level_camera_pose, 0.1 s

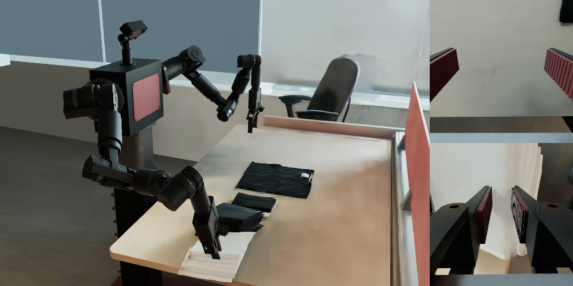R 5 776 1167, 17 89 43, -17 46 -87, 20. L 193 737 2206, -4 100 -1, -33 -2 -95, 86. Camera 868, 0 34 94, 100 0 0
R501694542517589543483546413020 L548684801496600499467498405086

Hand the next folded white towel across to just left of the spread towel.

R501695540517589543483545413006
